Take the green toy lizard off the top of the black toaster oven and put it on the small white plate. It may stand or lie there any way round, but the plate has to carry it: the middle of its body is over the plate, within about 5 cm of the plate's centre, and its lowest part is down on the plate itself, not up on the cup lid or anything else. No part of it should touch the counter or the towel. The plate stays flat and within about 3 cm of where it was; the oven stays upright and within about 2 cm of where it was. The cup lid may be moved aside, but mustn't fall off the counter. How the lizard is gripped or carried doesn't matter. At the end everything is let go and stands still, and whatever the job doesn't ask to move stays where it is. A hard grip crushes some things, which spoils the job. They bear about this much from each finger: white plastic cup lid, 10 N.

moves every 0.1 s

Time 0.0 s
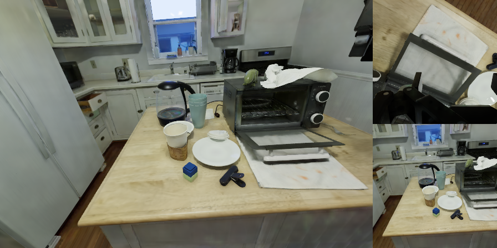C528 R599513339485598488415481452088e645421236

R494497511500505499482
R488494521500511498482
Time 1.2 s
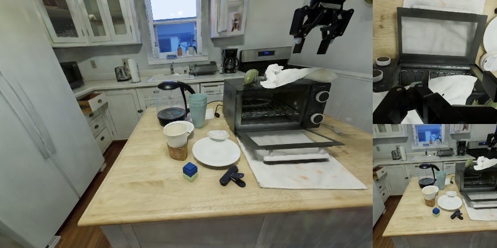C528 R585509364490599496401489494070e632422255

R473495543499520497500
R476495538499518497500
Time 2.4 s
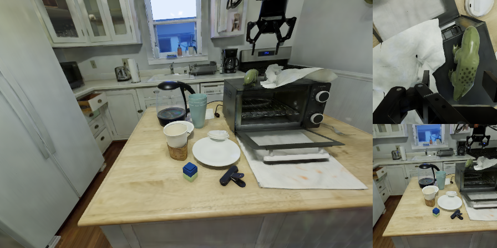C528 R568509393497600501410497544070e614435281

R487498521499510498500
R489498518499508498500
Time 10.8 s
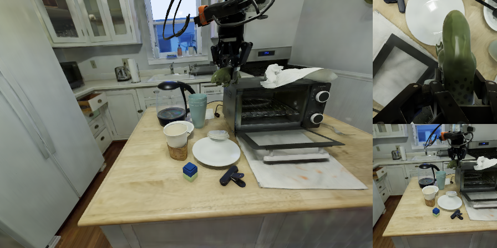C528 R530523371499600498440501580042e601438276

R484511472502511498490
R484516473502512499490
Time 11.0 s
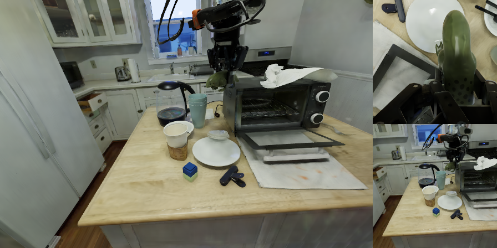C528 R526525367499600498444501583042e600438275

R482520471502513499490
R487516476502511499490
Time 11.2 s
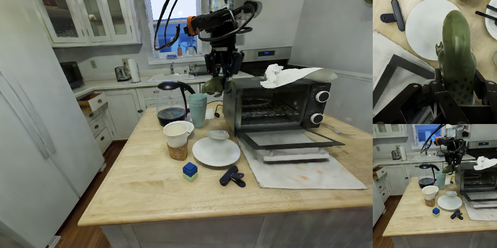C528 R523529364499600498448501585042e599438274

R488521478502511498490
R489526481502511498490
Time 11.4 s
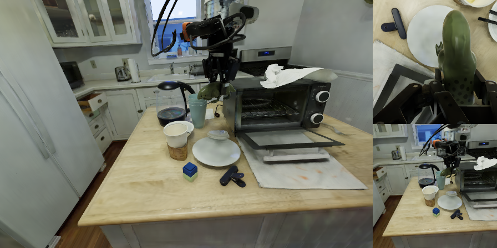C528 R521532361499600498451501587042e598438273

R488533481502513499490
R491528486502510499490
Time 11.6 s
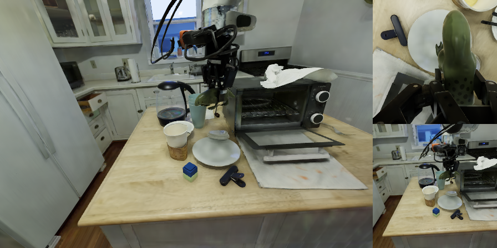C528 R519537358499600499456501590042e597438272

R492533489501509499490
R494536492501507499490
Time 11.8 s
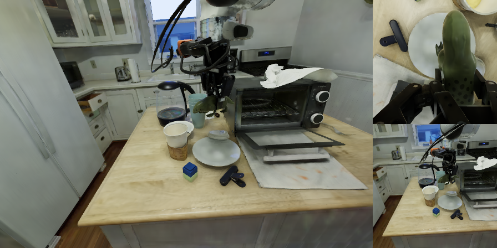C528 R518542356499600499458501591042e595439272

R493542493501507499490
R494534494501506499490
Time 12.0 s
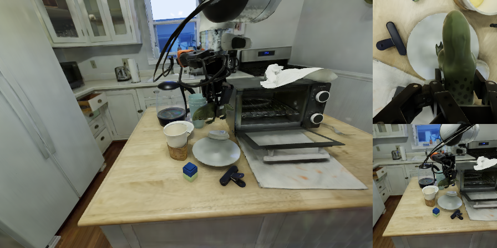C528 R518546356500600499460501591042e594440273

R494536494501505500490
R494536495501504500490
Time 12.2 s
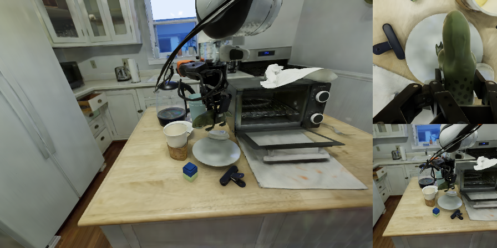C528 R517554355501600500461501592042e592442274

R495536495500504501490
R495534496500504501490
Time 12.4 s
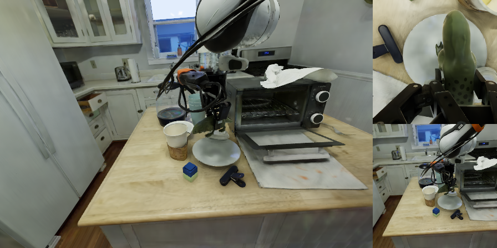C528 R517559355501600500461500592042e591444275

R495523496500503501490
R495518497500503501490
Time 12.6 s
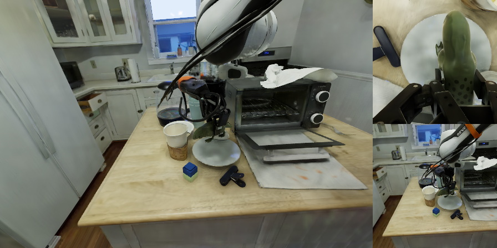C528 R517564355501600500461500592042e589445276

R495514497
R495513497500503501490
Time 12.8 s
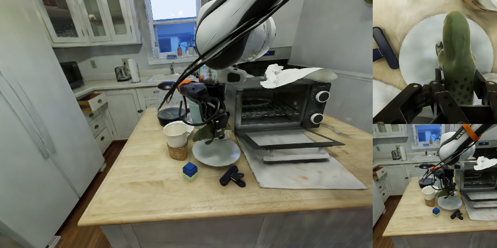C528 R517566355501600500462500592042e588446276

R496513497
R496512497
